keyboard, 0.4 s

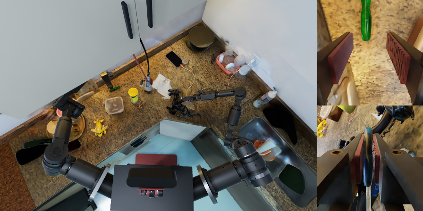R 191 1192 473, -87 50 6, 44 71 55, 9. L -345 1182 574, 0 100 0, 48 0 -88, 43. Camera 1294, 0 94 33, 100 0 0

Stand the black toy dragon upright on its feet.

R> a1 r14 s1 x9 L> a1 f1
